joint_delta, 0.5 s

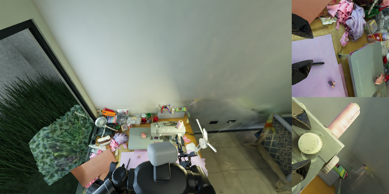R joints 34 -29 17 -122 -57 -30 -8, 410 -236 230, 100 3 0, 2 -71 -71, 69. L joints 96 44 27 -136 39 -4 8, 167 349 101, 70 -16 -69, -22 -97 -1, 50. Camera -86 61 1338, 68 4 -73, 4 -100 -2

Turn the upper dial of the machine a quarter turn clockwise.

R594482493447522460510500 L500500500500500500500501
